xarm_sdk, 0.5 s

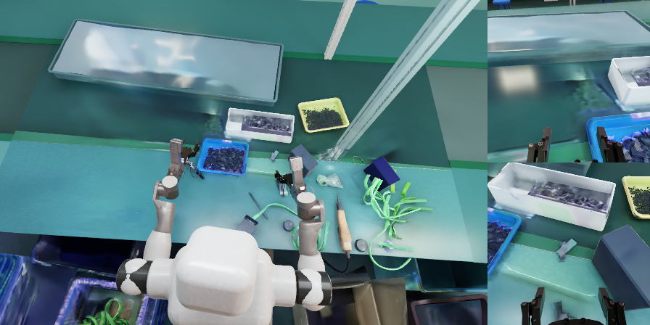R 452 -221 118, 74 20 -64, 24 -97 -3, 70. L 564 219 117, 93 -15 -34, -16 -99 0, 59. Camera 23 -46 1250, 38 1 -93, 6 -100 1
right.set_servo_cartesian([451.9, -220.9, 118.2, -177.5, -49.8, 12.1])
right.set_gripper_position(850)
left.set_servo_cartesian([563.5, 219.2, 117.4, 179.5, -70.0, -8.7])
left.set_gripper_position(712)

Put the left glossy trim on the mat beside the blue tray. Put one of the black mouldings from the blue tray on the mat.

right.set_servo_cartesian([436.6, -219.7, 97.4, -179.4, -32.4, 44.7])
left.set_servo_cartesian([552.1, 183.7, 103.3, 180.9, -44.8, -23.8])
left.set_gripper_position(416)
